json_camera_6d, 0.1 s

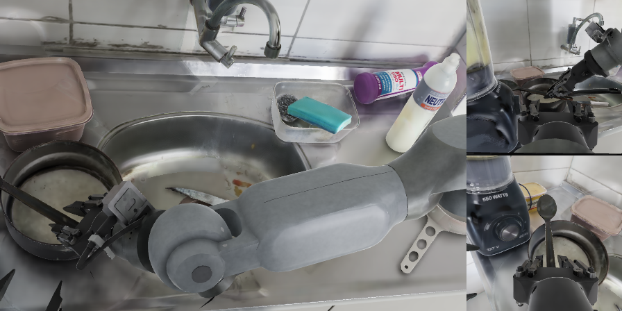R -260 95 835, -71 -2 70, 50 -71 49, 33. L -255 163 712, 9 -55 83, 96 26 7, 62. Camera 976, 21 -58 -78
{"right": {"position": [-0.260, 0.095, 0.835], "rotation": [-0.494, -0.700, -0.517, 0.499, -0.714, 0.490], "gripper": 0.033}, "left": {"position": [-0.255, 0.163, 0.712], "rotation": [0.252, -0.793, -0.554, 0.964, 0.258, 0.068], "gripper": 0.062}}

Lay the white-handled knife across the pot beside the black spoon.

{"right": {"position": [-0.260, 0.093, 0.832], "rotation": [-0.493, -0.700, -0.516, 0.500, -0.714, 0.491], "gripper": 0.038}, "left": {"position": [-0.255, 0.163, 0.712], "rotation": [0.253, -0.794, -0.554, 0.963, 0.259, 0.069], "gripper": 0.062}}
